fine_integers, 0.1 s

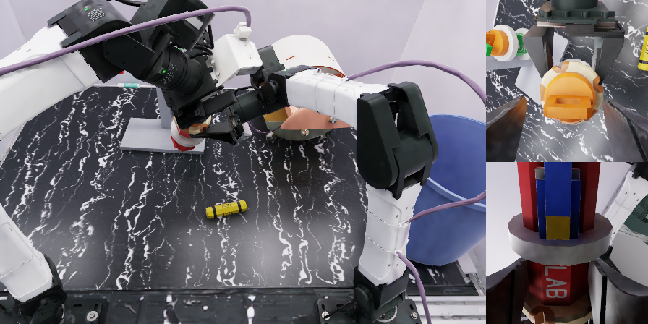R 293 50 246, -22 91 -35, -81 -37 -45, 47. L 255 36 331, 61 -43 -66, -79 -37 -49, 68. Camera -254 -10 708, 69 -6 -72, -2 -100 6
29287,4985,24552,-18525,8158,8581,4688,25495,3618,33102,-22296,17449,-12734,6758

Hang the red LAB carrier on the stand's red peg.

29367,5084,24758,-18498,8002,8555,153,24473,4291,34061,-22383,17434,-12644,6822
